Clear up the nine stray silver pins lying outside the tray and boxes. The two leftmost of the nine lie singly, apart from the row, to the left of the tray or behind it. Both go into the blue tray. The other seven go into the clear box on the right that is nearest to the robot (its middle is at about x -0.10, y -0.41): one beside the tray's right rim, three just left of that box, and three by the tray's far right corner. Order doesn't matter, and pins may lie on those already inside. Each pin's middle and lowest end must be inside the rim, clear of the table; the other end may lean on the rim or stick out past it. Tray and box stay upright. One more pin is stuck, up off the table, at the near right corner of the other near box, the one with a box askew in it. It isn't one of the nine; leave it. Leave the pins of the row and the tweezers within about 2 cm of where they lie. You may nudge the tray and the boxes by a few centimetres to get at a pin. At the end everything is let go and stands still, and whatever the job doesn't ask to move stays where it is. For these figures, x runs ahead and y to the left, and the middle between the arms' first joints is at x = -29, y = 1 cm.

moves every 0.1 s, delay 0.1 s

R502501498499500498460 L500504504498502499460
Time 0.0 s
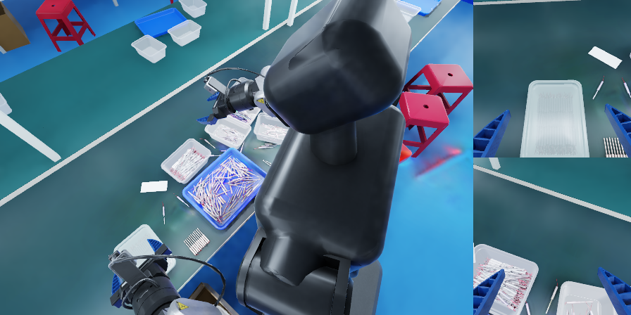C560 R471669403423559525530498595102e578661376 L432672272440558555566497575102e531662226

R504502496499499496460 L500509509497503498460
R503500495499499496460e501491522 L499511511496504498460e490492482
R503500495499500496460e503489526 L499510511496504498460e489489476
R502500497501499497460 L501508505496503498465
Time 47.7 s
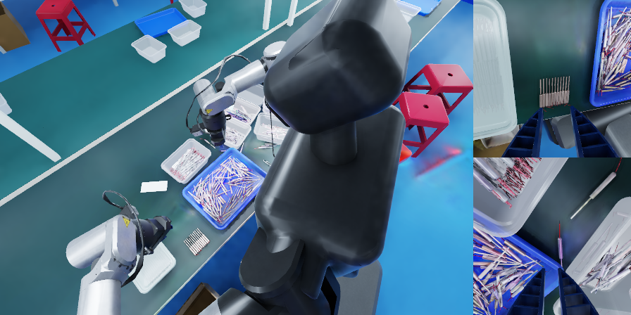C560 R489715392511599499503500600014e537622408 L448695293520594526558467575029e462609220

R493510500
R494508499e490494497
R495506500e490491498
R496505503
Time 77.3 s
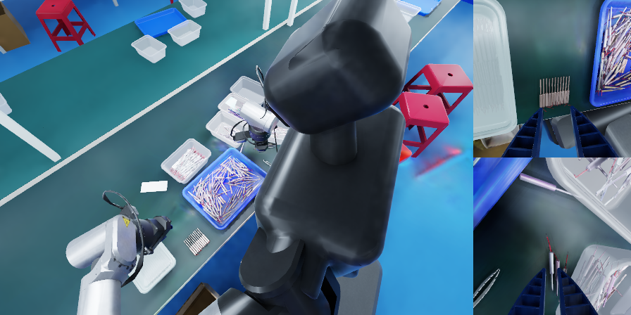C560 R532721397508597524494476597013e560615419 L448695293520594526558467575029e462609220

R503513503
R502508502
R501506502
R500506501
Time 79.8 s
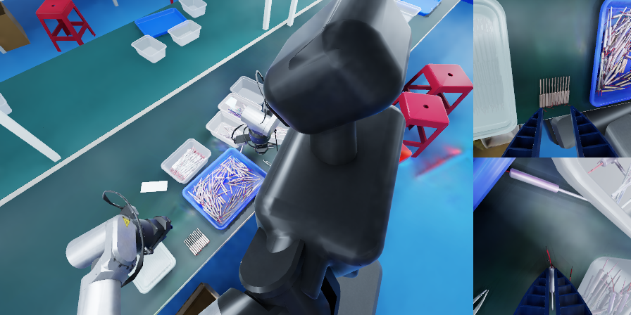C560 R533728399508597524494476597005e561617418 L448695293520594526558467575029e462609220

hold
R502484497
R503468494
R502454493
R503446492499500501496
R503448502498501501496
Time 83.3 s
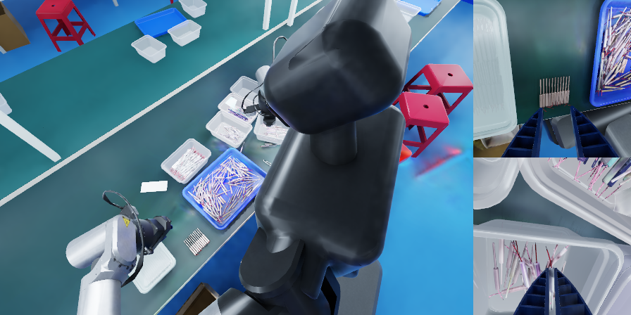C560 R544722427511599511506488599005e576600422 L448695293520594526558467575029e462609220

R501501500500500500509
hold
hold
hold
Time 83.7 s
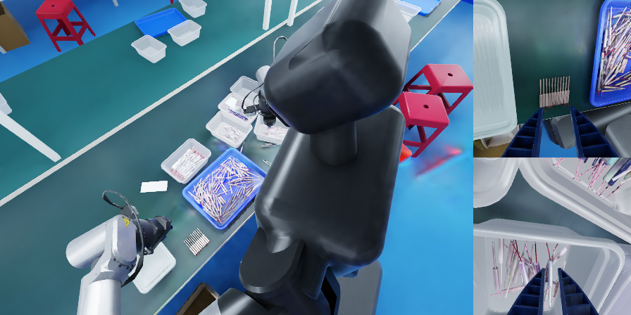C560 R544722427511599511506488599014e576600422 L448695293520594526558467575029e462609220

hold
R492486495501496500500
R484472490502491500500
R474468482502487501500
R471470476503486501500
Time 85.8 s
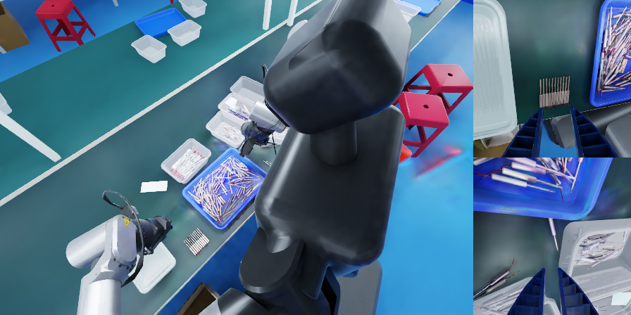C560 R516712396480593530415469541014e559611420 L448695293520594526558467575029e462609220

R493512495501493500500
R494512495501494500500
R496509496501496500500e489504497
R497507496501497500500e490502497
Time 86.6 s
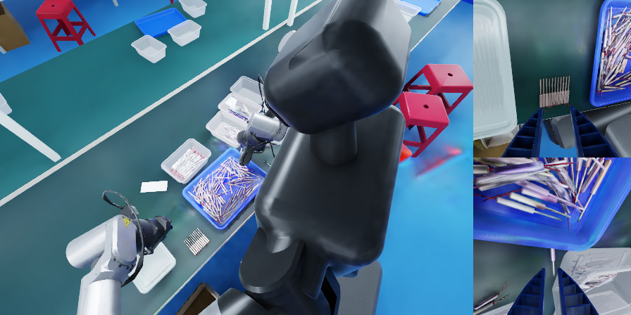C560 R512719393476593529410467530014e554616417 L448695293520594526558467575029e462609220

R497504498
R499502500
hold
hold
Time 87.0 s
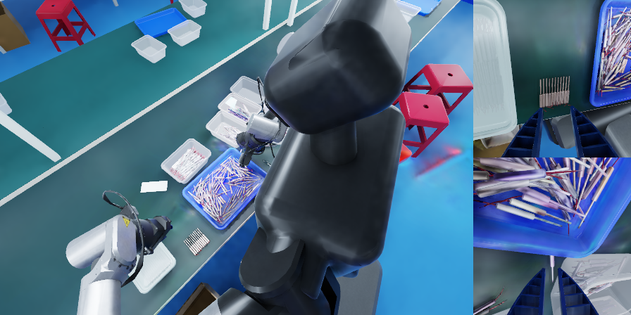C560 R512720393475593529410467528014e553617417 L448695293520594526558467575029e462609220

hold
R501509502
R501515503
R502513502
R498507503
R494505505
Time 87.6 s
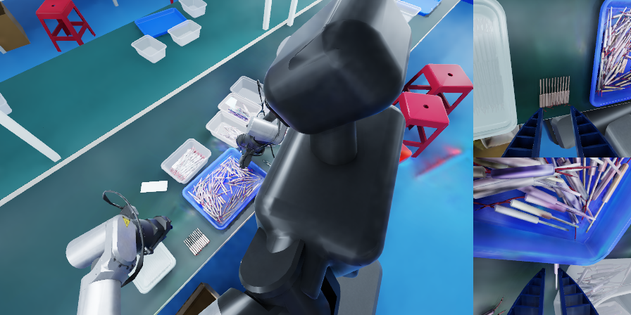C560 R512725394475593529410467528014e553619416 L448695293520594526558467575029e462609220

R493504506
R493502506
R495502505
R496504503
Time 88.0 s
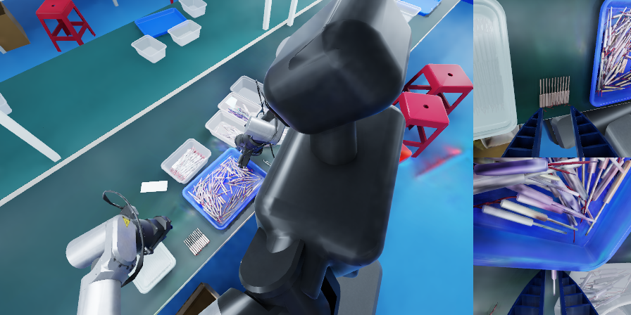C560 R510727395476593528410468528013e553619416 L448695293520594526558467575029e462609220

R497505502
R498505502
R499503502e504506499
R499502502e504505499
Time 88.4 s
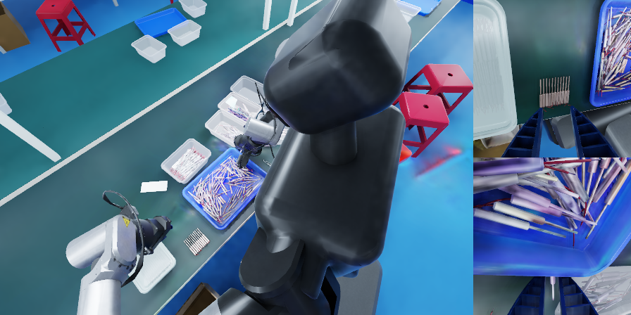C560 R509728395476593529410468528013e553620416 L448695293520594526558467575029e462609220

R500502501
R500502501
R500502502
R500502502
R500502501
R500502501
R500502502
R500502502501500500487
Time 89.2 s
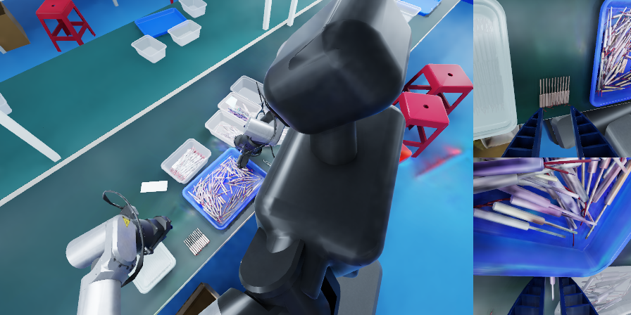C560 R509728395475593529410467528013e553621415 L448695293520594526558467575029e462609220

R500502501501500500487
R500500500
hold
hold
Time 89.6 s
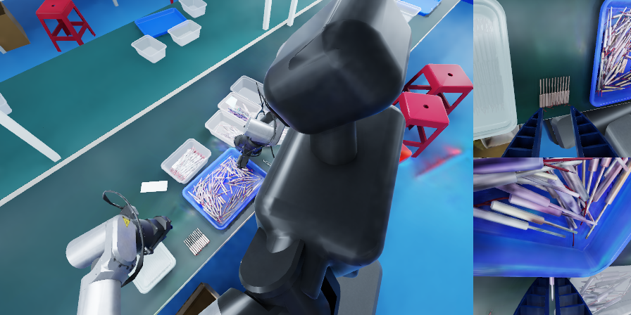C560 R509729396475592529410467528005e554621416 L448695293520594526558467575029e462609220

R506497502
R512494503
R512491502
R509489500
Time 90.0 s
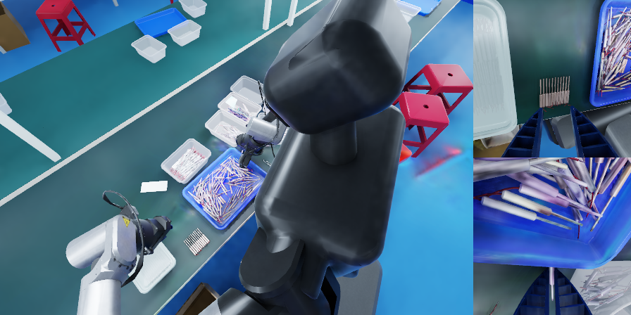C560 R513727396476592529410467528005e556619417 L448695293520594526558467575029e462609220

R509478497
R510469495
R513460493
R515453493
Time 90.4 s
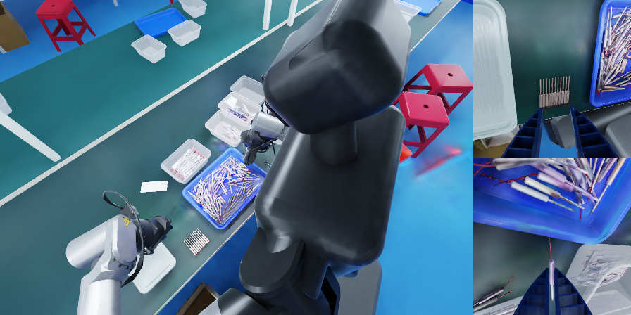C560 R518716395476593530410468528005e560613419 L448695293520594526558467575029e462609220

R518466506498499496496
R520481519497499492496
R513487523499501495496
R513492523498501495496
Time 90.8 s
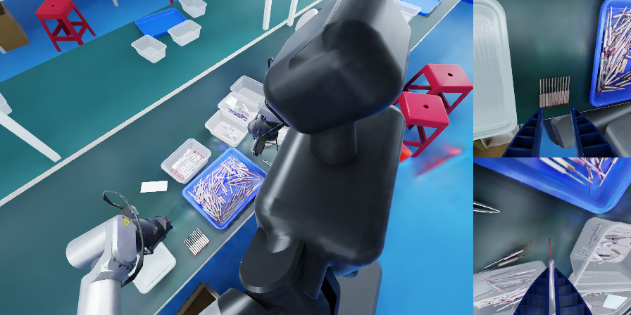C560 R526706400484595527407477528005e567601422 L448695293520594526558467575029e462609220

R517497526497500492496
R517497532499501492496
R517498531498501491496
R519500531498501490496
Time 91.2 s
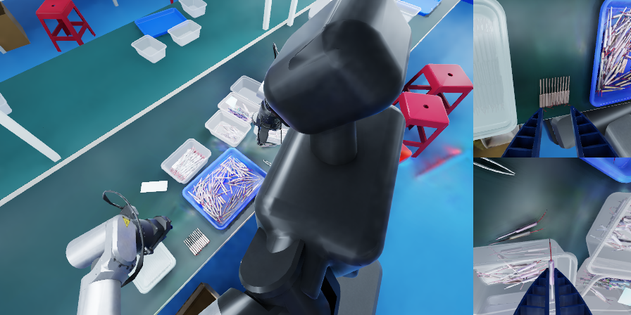C560 R535706409498598521404492528005e573593422 L448695293520594526558467575029e462609220

R515500529499501492496
R514510519499501495496
R512516513
R513517507
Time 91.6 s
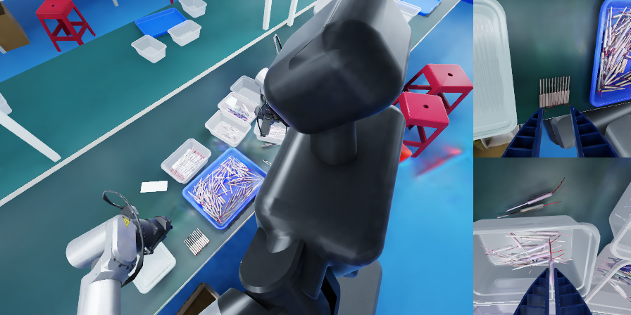C560 R541710418505598519404499529005e575591422 L448695293520594526558467575029e462609220

R510515503
R507514500
R505511499
R504509500
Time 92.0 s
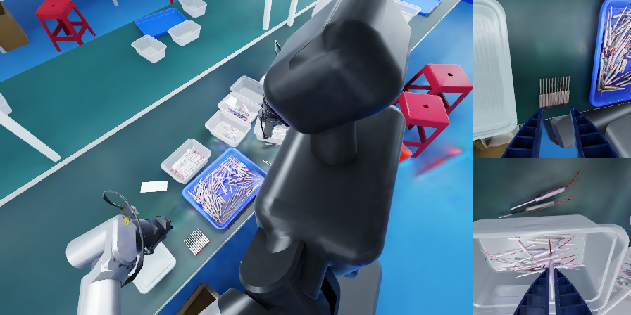C560 R544715419506598519404500529005e575594422 L448695293520594526558467575029e462609220

R503507500e504508500
R503506500e504508500
R502505500
R501505500
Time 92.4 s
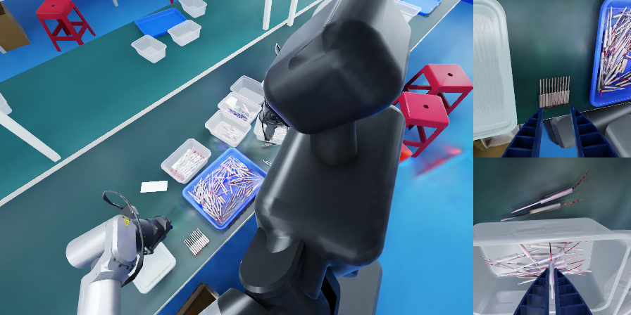C560 R545718419506598519404500529005e576596422 L448695293520594526558467575029e462609220

R501505499
R501504500
hold
hold
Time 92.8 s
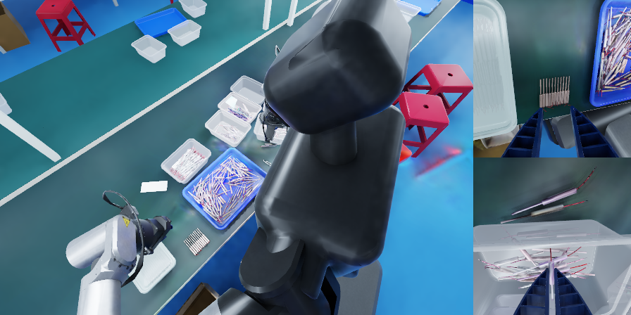C560 R546719419506598519404500529005e575597422 L448695293520594526558467575029e462609220

hold
hold
R499500499500500500514
R499500499500500500506
hold
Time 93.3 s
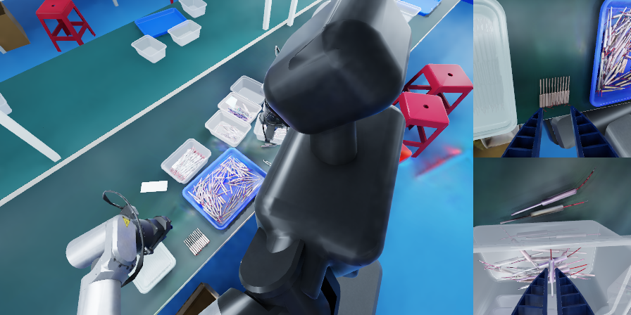C560 R545720419506598519404500529013e575597422 L448695293520594526558467575029e462609220

hold
hold
hold
hold
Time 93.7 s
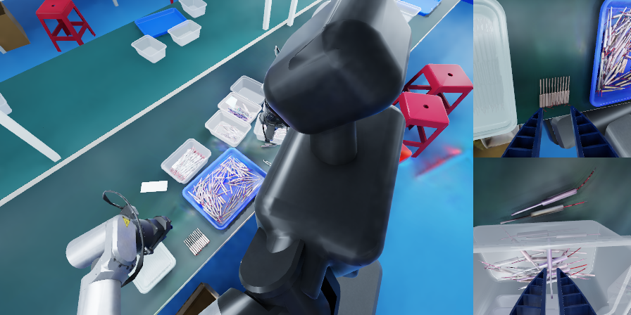C560 R546720419506598519404500529010e575597422 L448695293520594526558467575029e462609220

R496486492
R492472484501499500500
R487461478
R485456473501498500500
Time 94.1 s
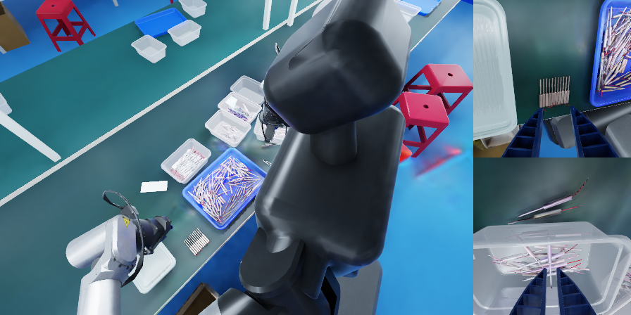C560 R544710413507598520404501529010e574595422 L448695293520594526558467575029e462609220

R487466471505493500500
R490478469508489500500
R496491475504492499500
R497506480505491499500
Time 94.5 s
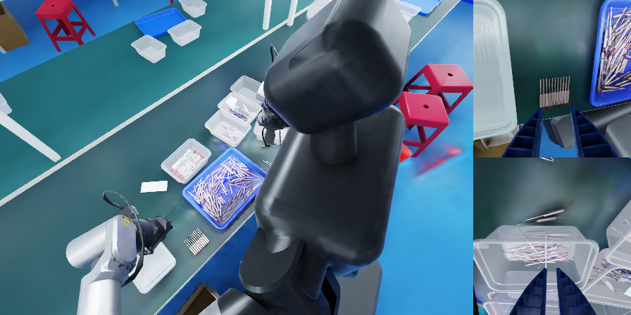C560 R540700402505596529402500519010e567597422 L448695293520594526558467575029e462609220

R500516482509488498500
R504527483504490497500
R502528498502495498500
R503526506
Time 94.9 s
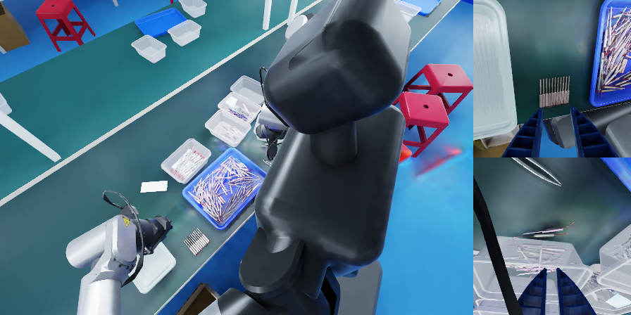C560 R539708399502592538400499508010e558607420 L448695293520594526558467575029e462609220

R503515503
R503512503501499499500
R501514502
R503514502
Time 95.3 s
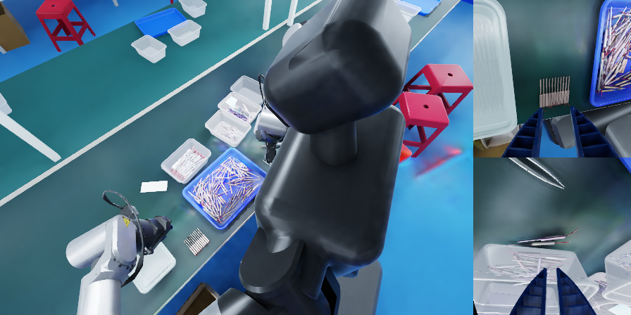C560 R539714400502592539400500507010e557611419 L448695293520594526558467575029e462609220

R502511502501499499500
R502509502
R502507502
R502507502
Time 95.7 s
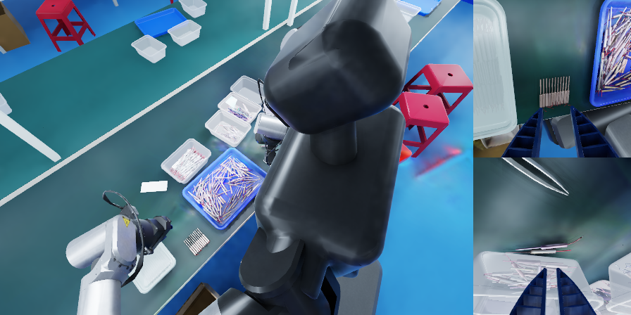C560 R539718401502592540400500506010e556614419 L448695293520594526558467575029e462609220

R501507501e505507499
R502507501e506508499
R501505502501500500500
R501503501
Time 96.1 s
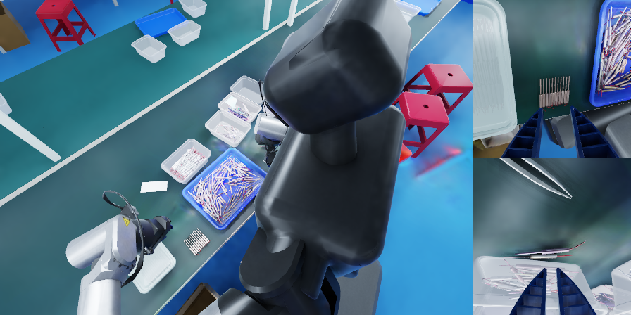C560 R539720401502592540400500505010e557616418 L448695293520594526558467575029e462609220

hold
hold
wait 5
R501509507500500500495
R502518513500500500495
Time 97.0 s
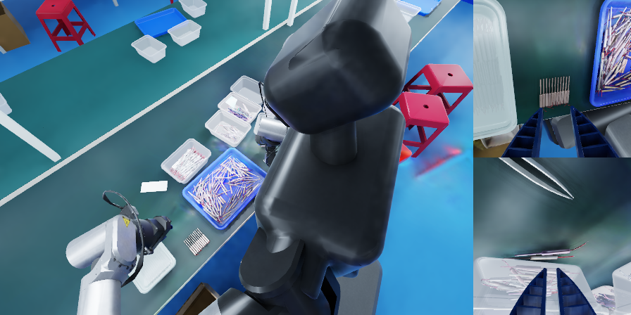C560 R539722402502592540400500505006e558617418 L448695293520594526558467575029e462609220

R503516512
R502512508
R500509503e508506499
R501506502e509506499
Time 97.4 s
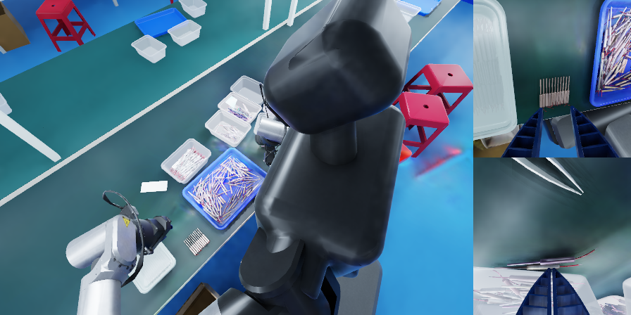C560 R540727406502591541400500505001e559619418 L448695293520594526558467575029e462609220

R501504502
R500502502
R499501500
R498500498
